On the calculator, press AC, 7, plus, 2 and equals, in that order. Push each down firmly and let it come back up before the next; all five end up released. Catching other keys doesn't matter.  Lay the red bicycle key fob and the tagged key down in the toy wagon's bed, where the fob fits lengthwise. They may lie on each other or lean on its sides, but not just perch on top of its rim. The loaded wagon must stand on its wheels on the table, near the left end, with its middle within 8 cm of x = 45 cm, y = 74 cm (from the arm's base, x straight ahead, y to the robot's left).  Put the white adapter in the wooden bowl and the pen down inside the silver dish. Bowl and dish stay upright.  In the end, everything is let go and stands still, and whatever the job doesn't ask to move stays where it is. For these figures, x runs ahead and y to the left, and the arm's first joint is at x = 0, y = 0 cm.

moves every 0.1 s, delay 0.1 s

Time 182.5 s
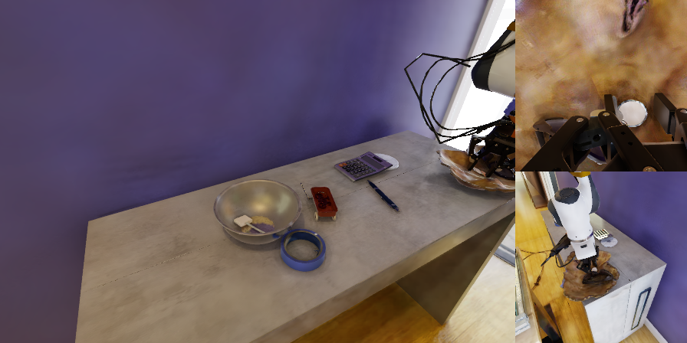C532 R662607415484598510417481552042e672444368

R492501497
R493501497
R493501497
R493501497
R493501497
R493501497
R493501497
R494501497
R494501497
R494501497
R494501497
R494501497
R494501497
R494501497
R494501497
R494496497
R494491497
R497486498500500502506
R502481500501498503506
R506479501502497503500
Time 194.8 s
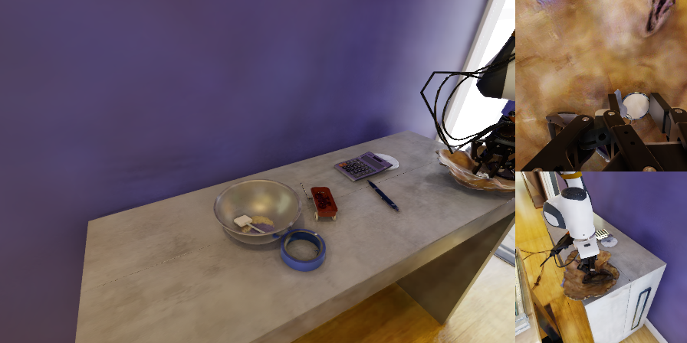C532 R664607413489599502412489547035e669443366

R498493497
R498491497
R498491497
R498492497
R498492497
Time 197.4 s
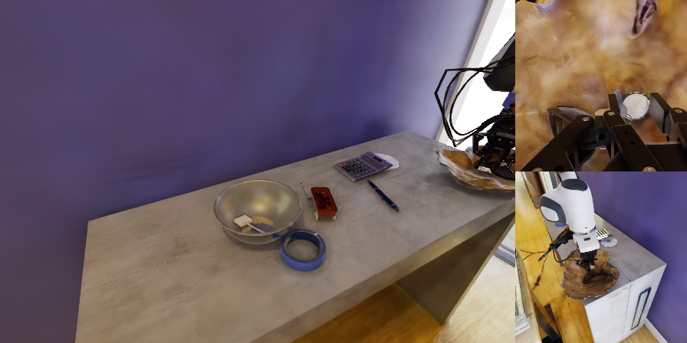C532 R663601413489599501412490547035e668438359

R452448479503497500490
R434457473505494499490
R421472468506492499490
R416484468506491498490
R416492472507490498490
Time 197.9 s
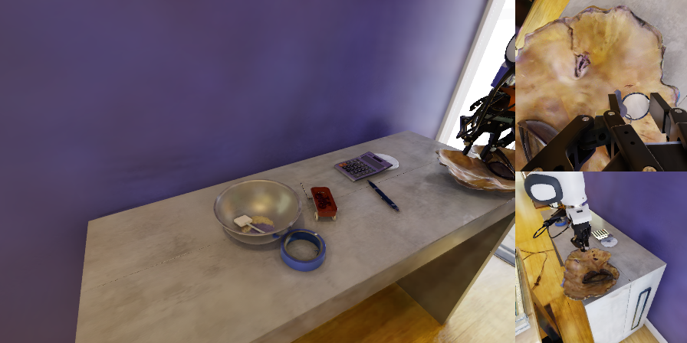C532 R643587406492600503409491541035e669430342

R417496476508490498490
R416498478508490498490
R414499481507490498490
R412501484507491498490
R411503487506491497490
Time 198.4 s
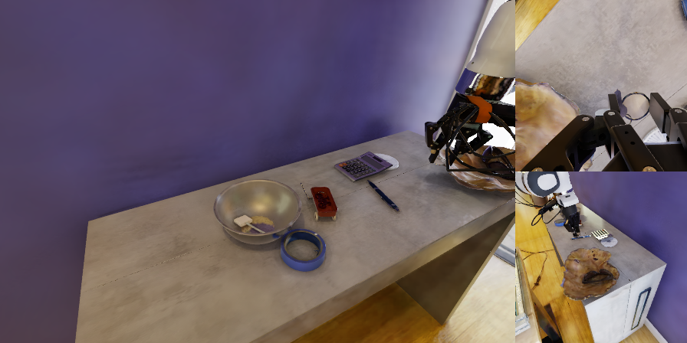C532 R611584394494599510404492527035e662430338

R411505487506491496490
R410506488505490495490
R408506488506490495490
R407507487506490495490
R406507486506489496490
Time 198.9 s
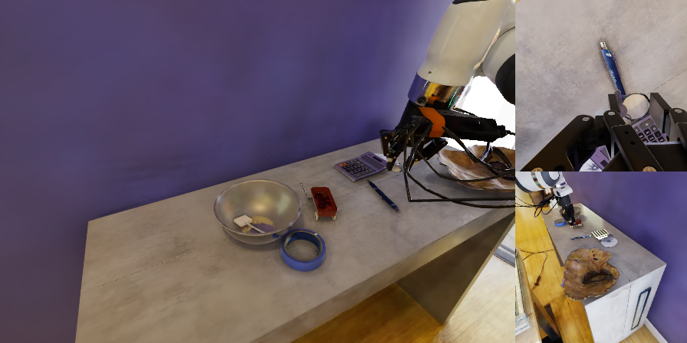C532 R580583385496598517401494513035e650435337

R405508484505489496490
R408510485505490496490
R411512485505490495490
R430525490504492496490
R447538494503495497490
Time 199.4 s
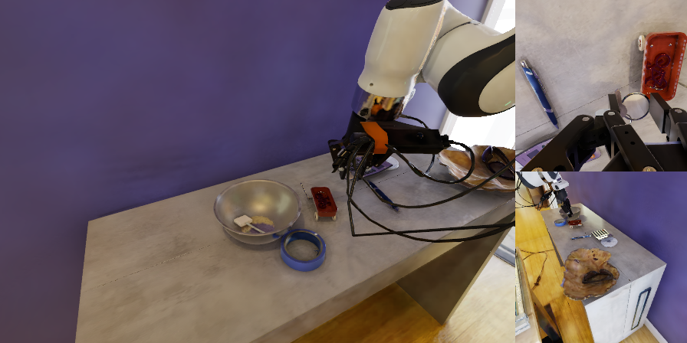C532 R552583378498597523400497501035e636441335

R467543499501497498490
R481542503
R486533504
R487525503
R488516502
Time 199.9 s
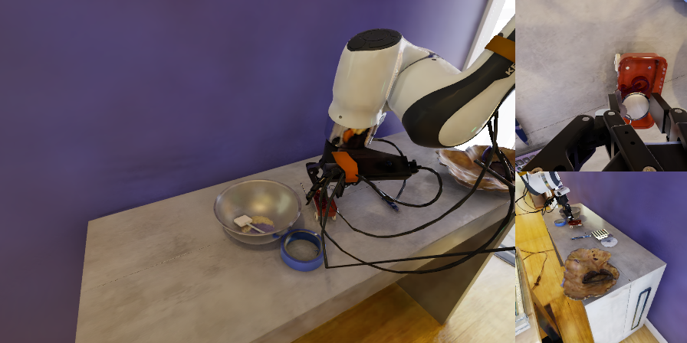C532 R542595376501597526400502497035e624452336

R489510501
R490507500
R490506499
R491506499
R492506499
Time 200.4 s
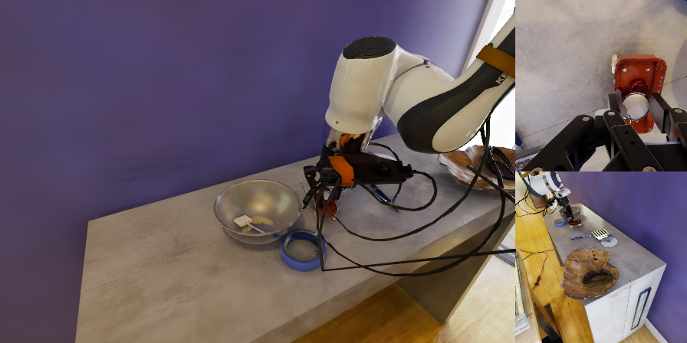C532 R540596377500597526400501497035e622454336

R495505499
R497503499
R498501499
hold
R500499499
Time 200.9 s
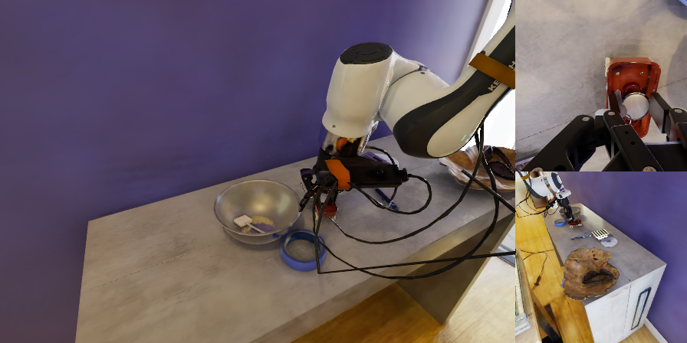C532 R539598377499597526400500496035e621455336

R501499499
R502499499
R502499499
R502499499
R502499499
R502499499
R502499499
R502499500500500500529
R502499500500500500529
R502499500500500500528
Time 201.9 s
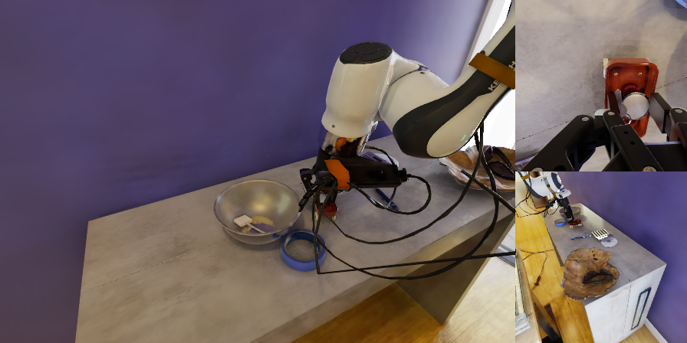C532 R538598377499597526400500496040e621455336

R502499500500500500519
R502499500500500500510
R502499500
R502504506500501500500
R502509513500502500500
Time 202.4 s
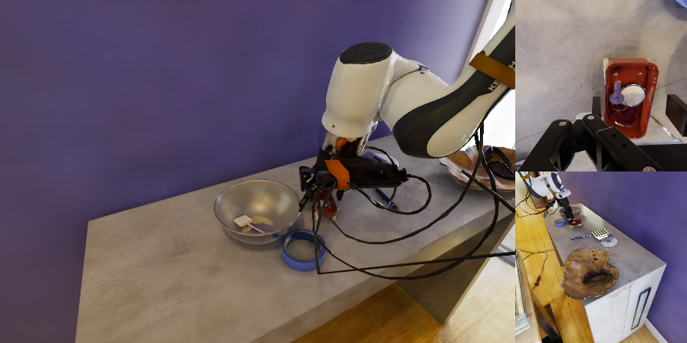C532 R538598377499597526400500496063e621455336

R502511514
R501514514
R498514510
R495514507
R494512505
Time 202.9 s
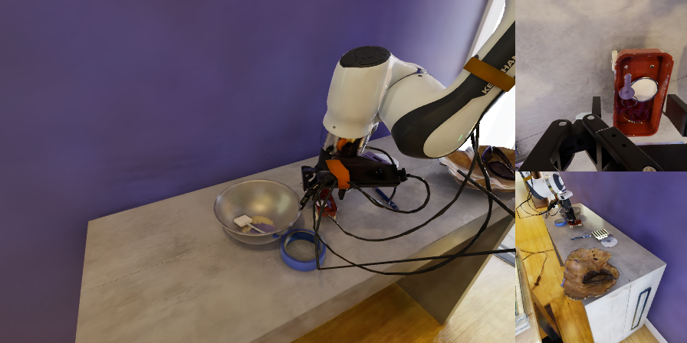C532 R540600380500597526400501498063e620456338

R493512505
R494512505
R494512505
R494512505
R494512505
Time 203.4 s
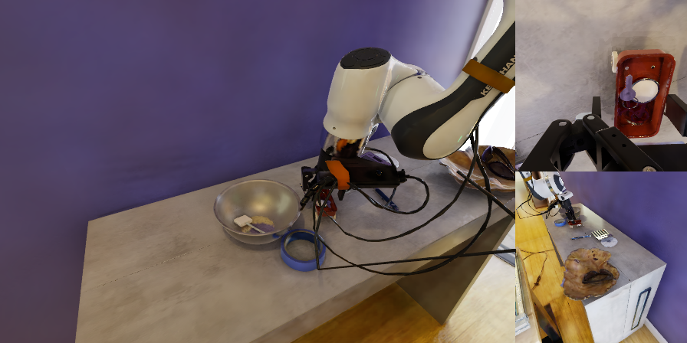C532 R540600380500597526400500498063e620457338

R494512505
R496512505
R498510503500501499460
R496504502500501500460
R495496501500501501460
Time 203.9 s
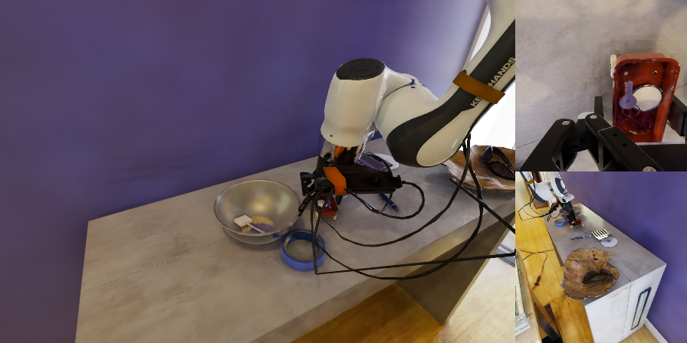C532 R540605381500597526400501498055e618459338

R497493500500501501460
R500494499499501500460
R501495499499501500460
R502488499
R503482499
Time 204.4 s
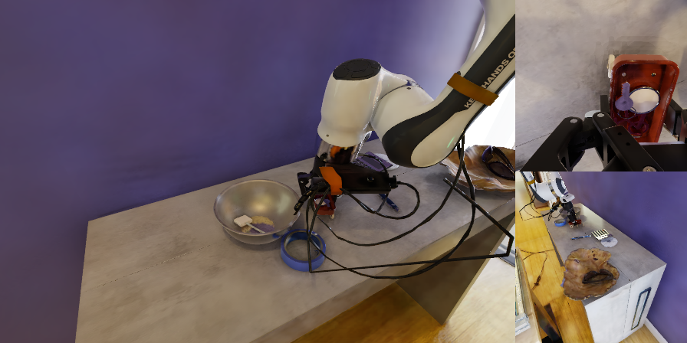C532 R538605381500597525400500499050e618460339

R505467499
R508454498
R511438496
R513427494
R506430483499492498490
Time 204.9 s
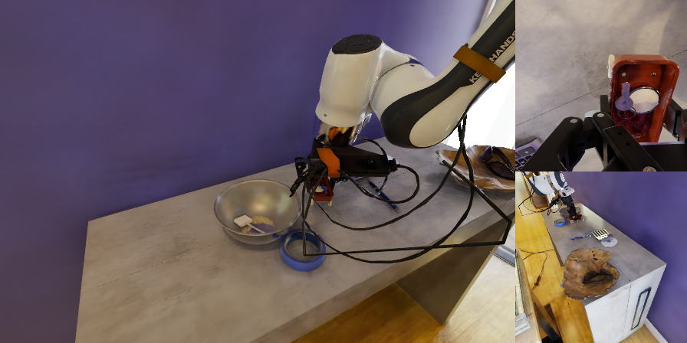C532 R536593383499597526400499500050e621455338

R498438474499485498490
R482460459499475498490
R469479450499468498490
R458495445499463498490
R449502445500461498490
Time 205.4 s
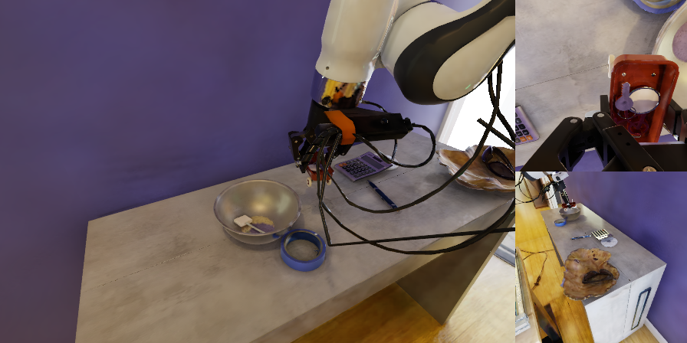C532 R528575372492597524403498475050e629447334

R441506448501460499490
R435508449502459499490
R432510450502459500490
R430510451502459500490
R430510451502459500490
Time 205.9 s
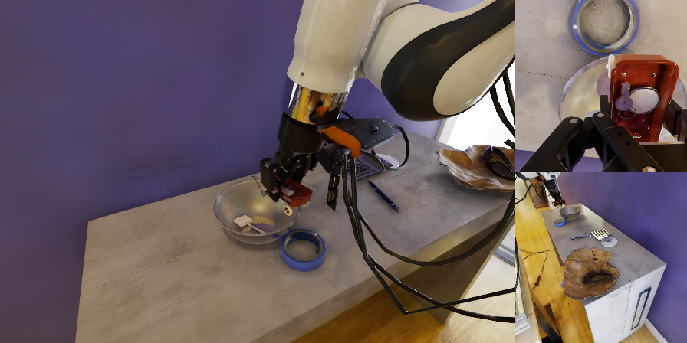C532 R508575350482597516427498432050e622453333

R430510451503459500490
R430511452503459500490
R429511452503460500490
R432516455503460500490
R435522458503461500490
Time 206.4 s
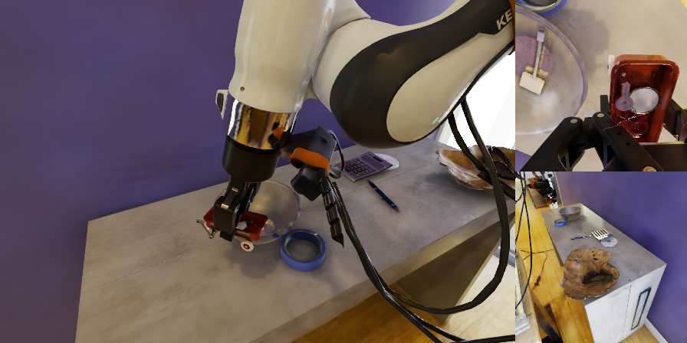C532 R488576331476597506466497406050e612465333

R450536471503472500490
R463548483503484500490
R476552494503492500490
R484549500503496500490
R489540503504498501490
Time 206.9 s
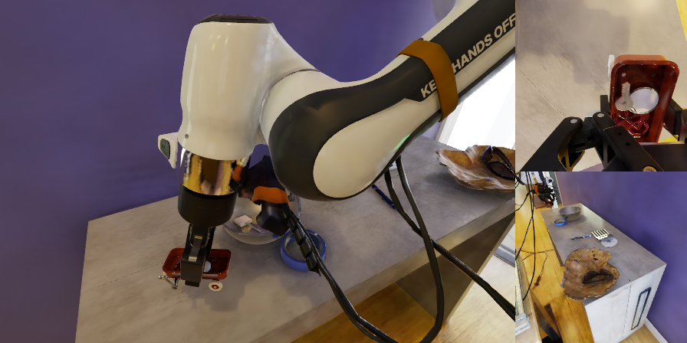C532 R473588318476597497498496400050e602488330

R491533504504499501490
R491525503505499502490
R491520502505499502490
R492516502505499502490
R492513502505499502490
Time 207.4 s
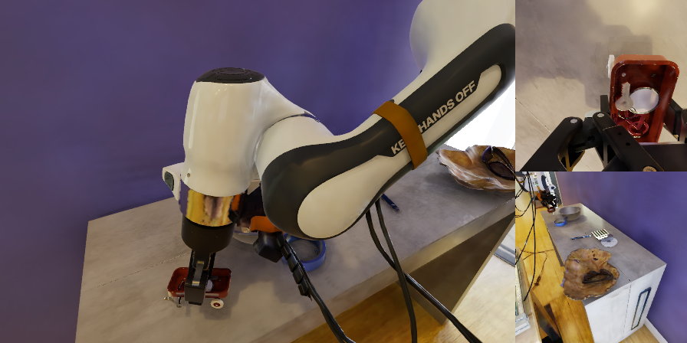C532 R473599318477597496498496400050e600498329

R493511502505498502490
R493509502505498502490
R494507502504498502490
R494505503504499502490
R495504503504499502490
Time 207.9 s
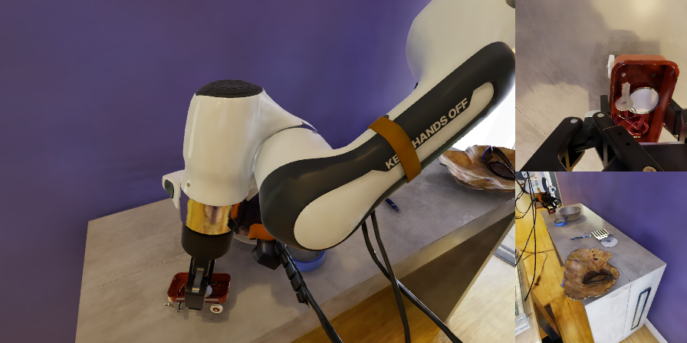C532 R472602318477597497499496400050e600500328

R495503502504499502490
R495503502504499502490
R496503501504499502490
R497503501503500501490
R498502500
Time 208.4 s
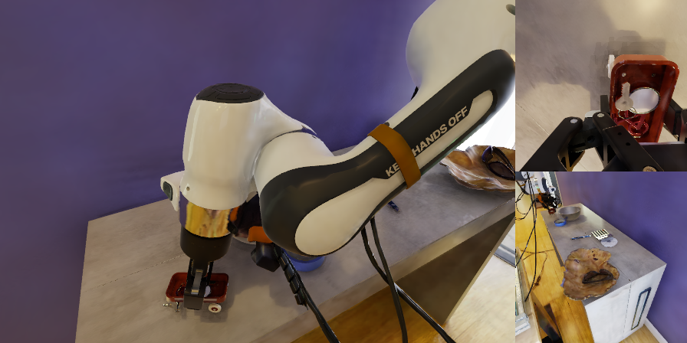C532 R471603319475597499501499400050e600502328

hold
hold
hold
R502499501
R502500501
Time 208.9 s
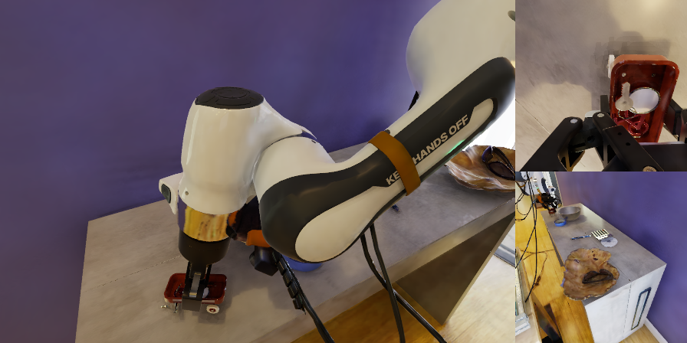C532 R470603319474597500500500400050e600503327

R502500500
R502500500
R502500500
R502500500
R502500500500500499517
R502500500500500499517
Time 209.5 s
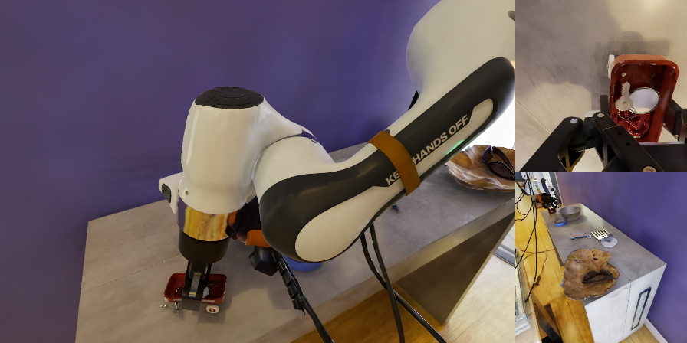C532 R470603319474597500499500400050e600503327

R502500500500500499517
R502500500500500499511
R503494500
R504488500
R508474500
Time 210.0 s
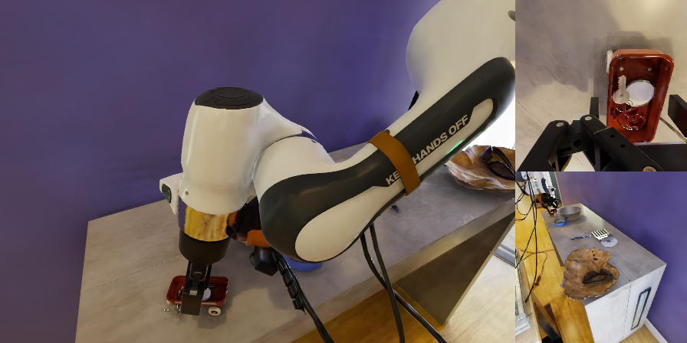C532 R470603319474597500499500400067e600502327

R512462500
R521452505500500499479
R528446511499500498479
R535454522497511495482
R539465531495522492492
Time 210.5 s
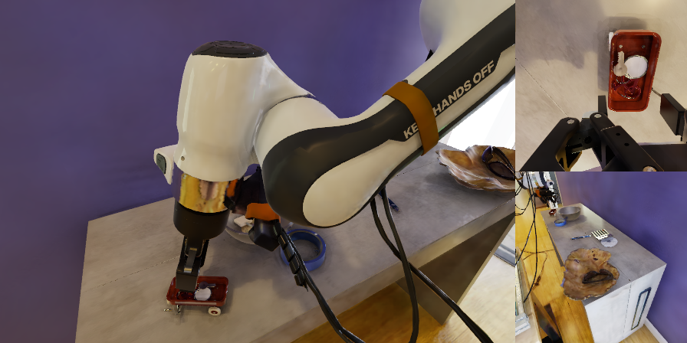C532 R471590321473596502498501400050e601492329

R543480540494531489500
R542491545493535488500
R540497549492537488500
R538499550492537489500
R535500549492538490500
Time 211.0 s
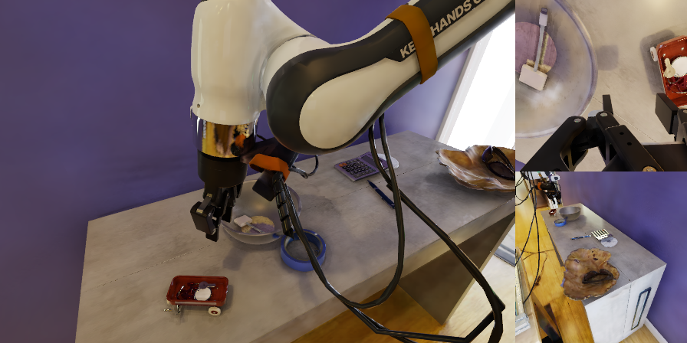C532 R482583339486599506460500409045e605481334

R533500547492538490500
R527509540493531492500
R522518534493524494500
R515525523494514497500
R509531514495508499500
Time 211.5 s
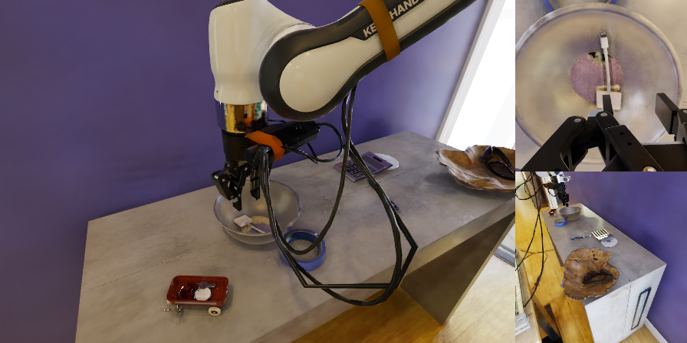C532 R492584357499600504428502431045e606481339

R503528505496504500500
R499521499496502501500
R495513495496501502500
R493507495496501503500
R492504495496501503500
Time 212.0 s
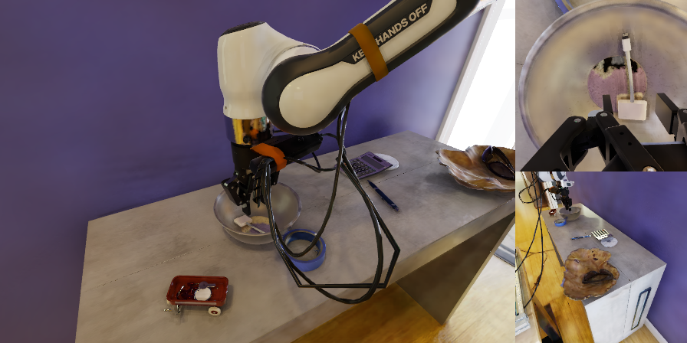C532 R497592363502600503424504435045e606484341

R492503495496501503500
R493504495496501503500
R493504495496501503500
R494504497497500502500
R496504498
R497502500
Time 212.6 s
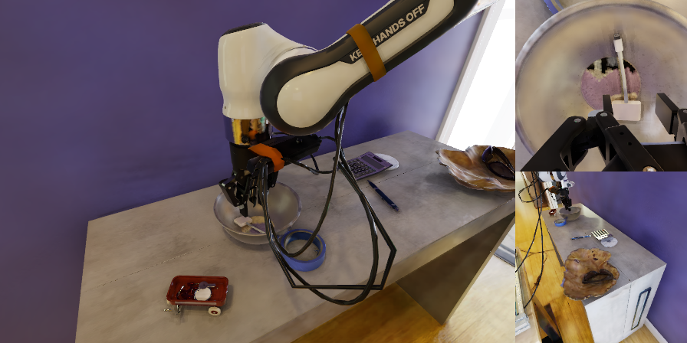C532 R495593361501600501423501437045e606485341

hold
hold
hold
hold
hold
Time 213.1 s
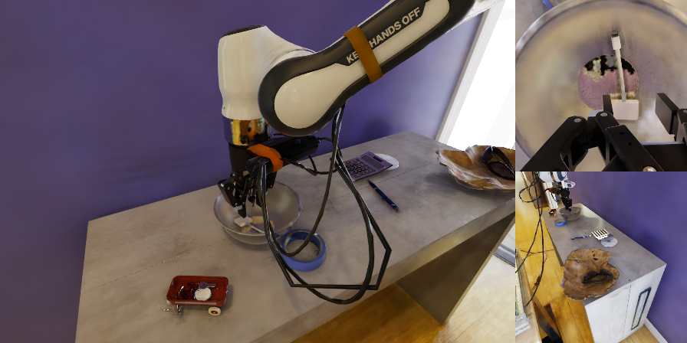C532 R494593362500600500423500436045e606486341

R502500499
R502500499
R502500499
R502500499
R502500499
R503510500500499500482
R503521500500498500482
R504527501500498500486
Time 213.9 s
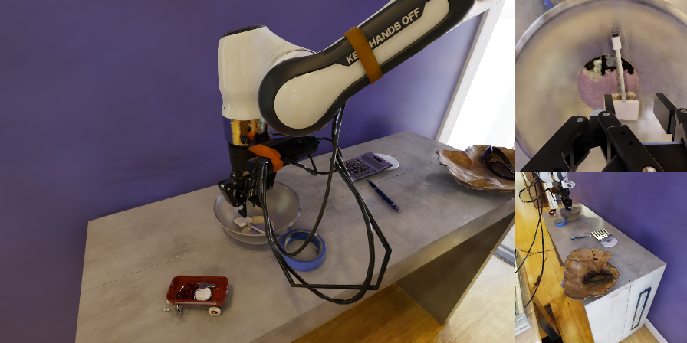C532 R494594362500600500424500435038e605486341

R503529501500498500495
R502525502
R500520503501498501500
R498514504
R497511504
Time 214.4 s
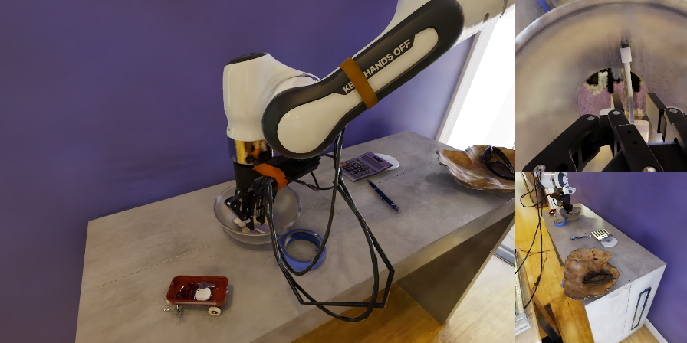C532 R496604361501600499425500434028e605490342

R496509504
R496508505
R495506505
R495505505
R495504505
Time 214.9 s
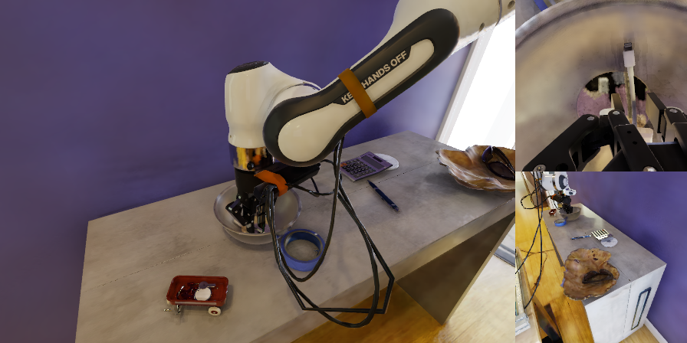C532 R496607361501600498425499433028e604492342

R496504505
R496503504
R496502504
R496501505
R496501505
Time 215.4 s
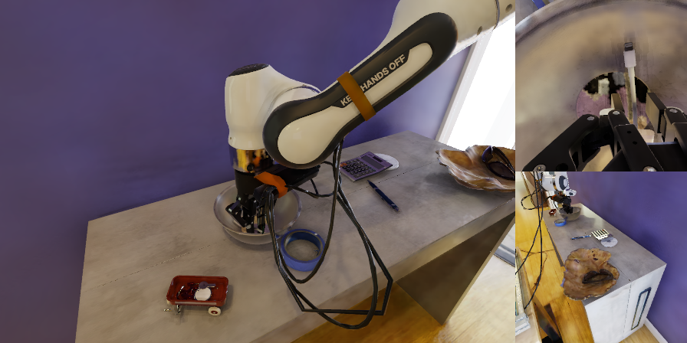C532 R496607361501600498425499433028e604493342

R497501504502499501472
R498502503502499500472
R499501502502500500475
R499501501502500500485
R499500501501500500494
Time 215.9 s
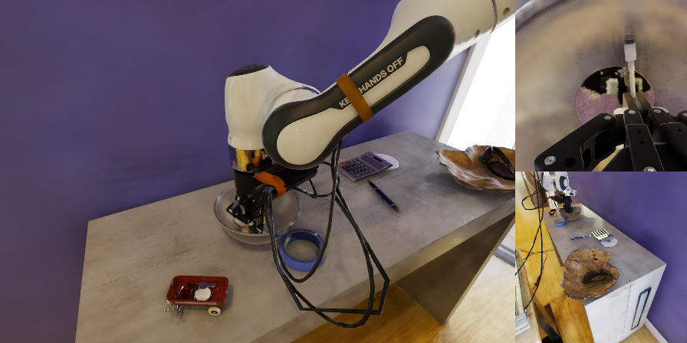C532 R495608362500600499426499433004e604494342

hold
R500497500
R501495500
R501493500
R501491500
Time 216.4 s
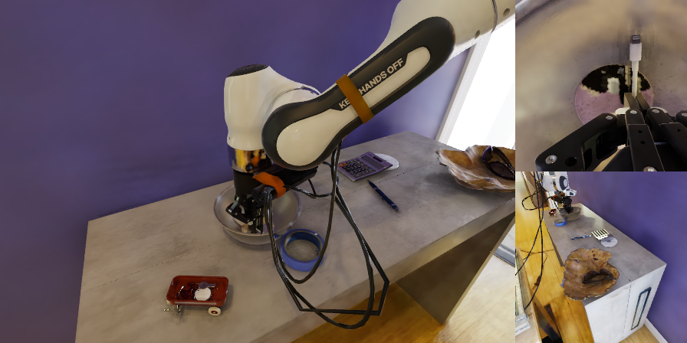C532 R495608362499600500426499433003e604494342

R502492500
R503493499
R504494499
R504494499
R504494499
R505494499
R505495498
R505495498
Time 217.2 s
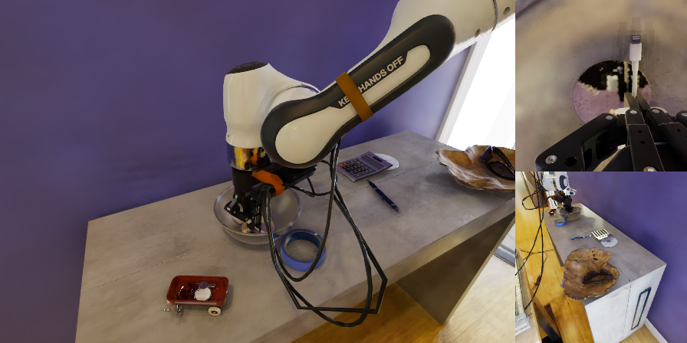C532 R494606362498600500426499433003e604494342

R506497498
R506498498
R506500498
R504500499
R503500499
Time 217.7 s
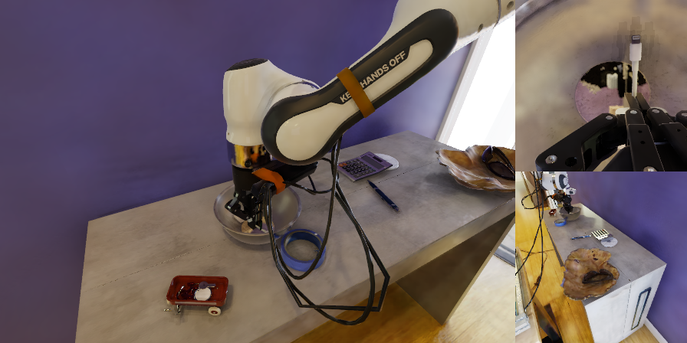C532 R495605362499600500426499433003e604493342

hold
hold
hold
hold
R499501501
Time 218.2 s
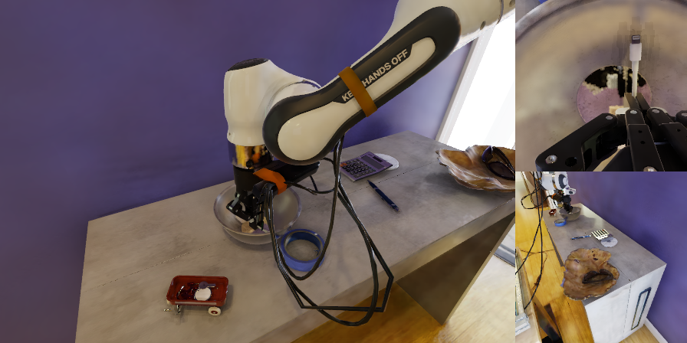C532 R496605362500600500426500433003e604491342

R499501501
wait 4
R498494500
R498487500
R498471500
R499456500
R505440499
R510428499
R535437503499501498497
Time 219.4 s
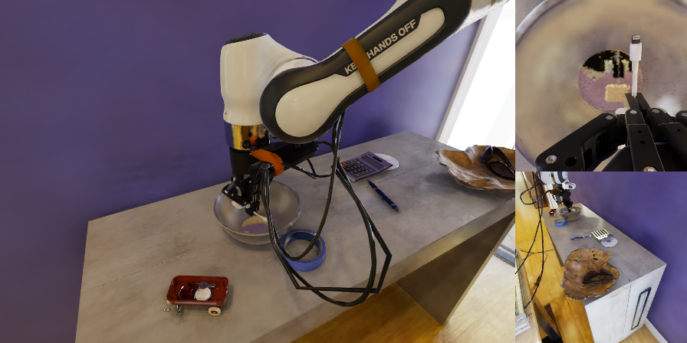C532 R494596363498600501426500433003e605487342

R558450507499503498497
R583473512498504498497
R598488515498505500497
R607498516498505501497
R614504514498505500497
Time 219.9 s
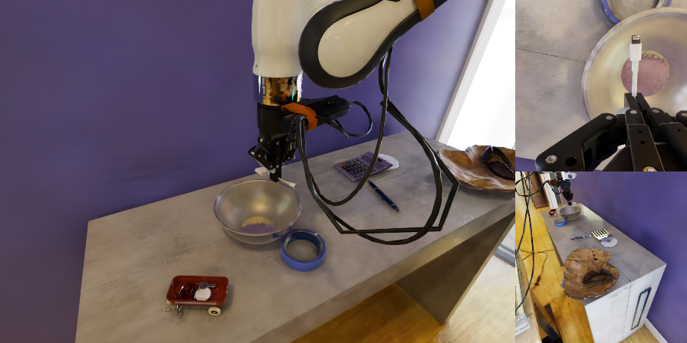C532 R511578372499600503423501436003e618463344

R618507510498504500497
R613504510499504501497
R606498513499503502497
R600493515500503503497
R596491517500503504497
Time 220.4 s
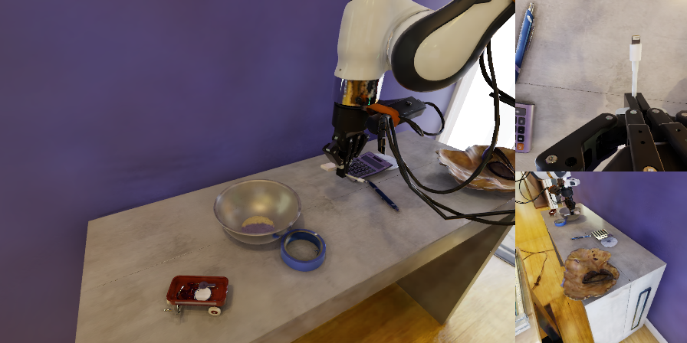C532 R551583380502600503418503443003e636444344

R594491518501503504497
R592492519501503504497
R590492520501503504497
R588492521501503504497
R587492523502503505497
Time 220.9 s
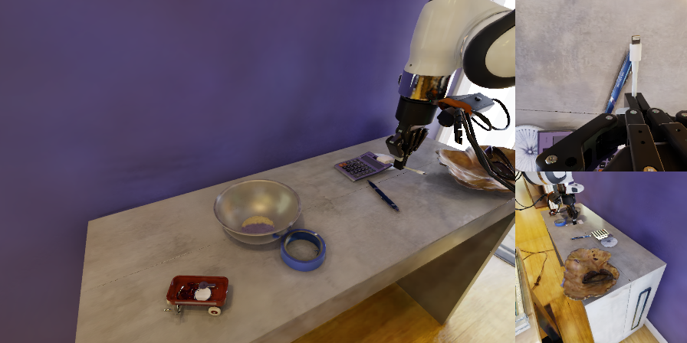C532 R589583389502600503414503448003e653434341

R586492524502503505497
R586493525502502504497
R585493527503502504497
R584493529503502504497
R584493530503503504497
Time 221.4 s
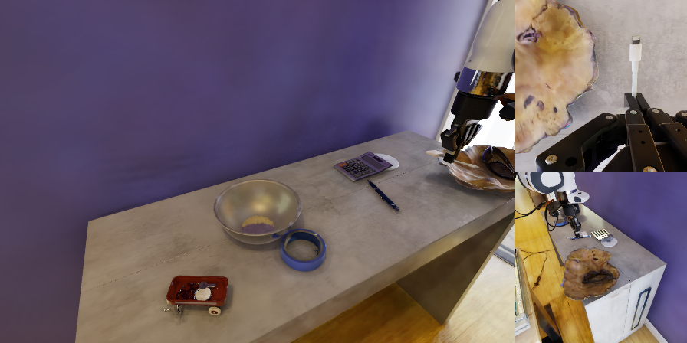C532 R625585397500600503411502454003e666430338

R584493532503503504497
R578496532504502503497
R573499532504502503497
R551512527504500502497
R532525524504499502497
